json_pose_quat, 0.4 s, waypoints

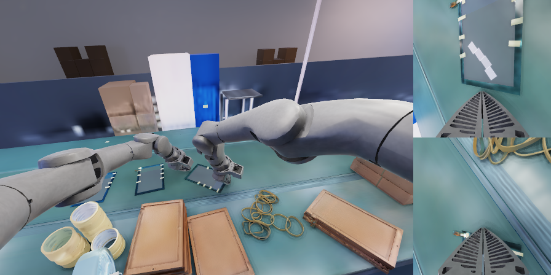R 504 -54 15, 39 -24 -89, -79 41 -46, 0. L 617 161 13, 50 -24 -83, -73 40 -56, 0. Base. Camera -115 26 632, 87 3 -50, 1 -100 -4
{"right": {"position": [0.504, -0.054, 0.015], "rotation": [0.110, -0.502, 0.832, -0.209], "gripper": 0.000}, "left": {"position": [0.617, 0.161, 0.013], "rotation": [0.159, -0.491, 0.821, -0.244], "gripper": 0.000}, "base": [0.000, 0.000, 0.000]}

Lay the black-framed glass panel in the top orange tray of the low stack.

{"right": {"position": [0.503, -0.053, 0.010], "rotation": [0.106, -0.498, 0.834, -0.213]}, "left": {"position": [0.617, 0.161, 0.008], "rotation": [0.160, -0.492, 0.820, -0.246]}, "base": [-0.001, -0.001, 0.000]}
